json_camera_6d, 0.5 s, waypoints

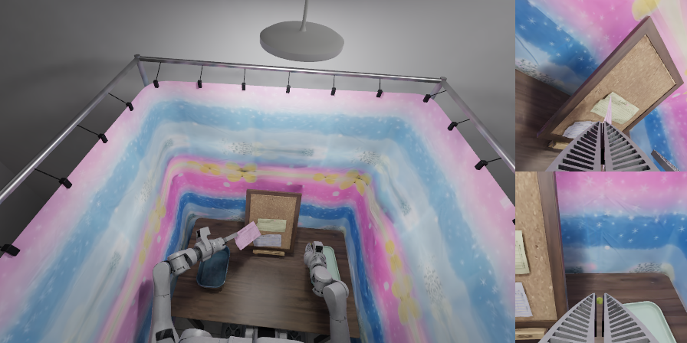R 288 400 1297, 8 -14 99, 99 9 -7, 8. L -116 329 1243, 63 -13 77, 66 -44 -61, 1. Camera 1460, 3 -67 -75
{"right": {"position": [0.288, 0.400, 1.297], "rotation": [0.083, -0.985, -0.149, 0.993, 0.094, -0.069], "gripper": 0.008}, "left": {"position": [-0.116, 0.329, 1.243], "rotation": [-0.415, -0.890, 0.187, 0.660, -0.436, -0.612], "gripper": 0.001}}

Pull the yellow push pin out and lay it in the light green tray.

{"right": {"position": [0.326, 0.445, 1.317], "rotation": [0.082, -0.991, -0.102, 0.994, 0.089, -0.057], "gripper": 0.006}, "left": {"position": [-0.152, 0.370, 1.240], "rotation": [-0.536, -0.811, 0.234, 0.650, -0.574, -0.498], "gripper": 0.000}}
